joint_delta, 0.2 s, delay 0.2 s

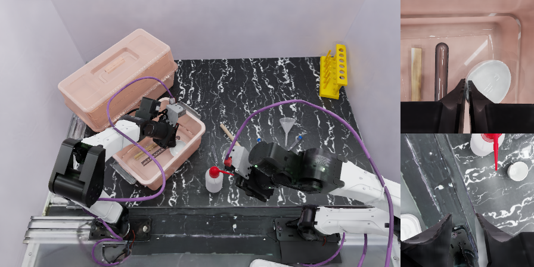R joints 69 56 63 -62 0 0, 76 -100 211, 20 53 -82, 94 -34 1, 29. L joints -19 90 51 -21 24 15, 300 141 58, 31 -53 -79, -68 -71 21, 5. Camera -176 11 941, 50 3 -86, 1 -100 -3

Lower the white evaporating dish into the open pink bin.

R500500500500500500501 L501520475532479489495
